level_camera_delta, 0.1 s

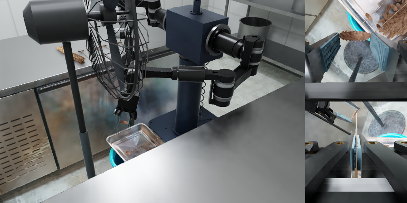R -126 781 1276, 5 61 -79, -66 61 44, 1. L -147 867 1081, -22 97 12, 97 23 -11, 45. Camera 1522, 0 56 83, 100 0 0

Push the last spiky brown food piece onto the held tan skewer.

R500500500500500500499 L492493504499496504499
